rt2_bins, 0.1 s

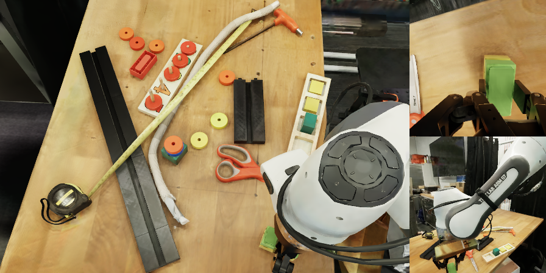R 457 326 47, 0 0 -100, 31 95 0, 32. Camera 574 450 685, 5 -44 -90, -100 -8 -1

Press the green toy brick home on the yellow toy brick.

0 128 128 128 128 128 128 254
